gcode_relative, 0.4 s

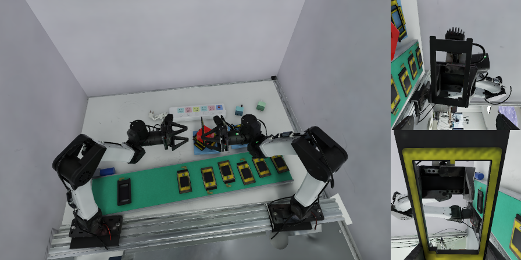R 268 -55 196, 3 99 -11, 2 -11 -99, 57. L 297 28 204, 6 -100 -1, 3 -1 100, 82. Camera -180 -6 967, 55 -1 -84, -6 -100 -3

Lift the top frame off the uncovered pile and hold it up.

T1 G91 G1 X-3.4 Y15.3 Z2.9 A1.4 B2.4 C-0.2 S41.6
T2 G91 G1 X-0.1 Y0.1 Z-1.0 A0.0 B0.2 C0.0 S83.3
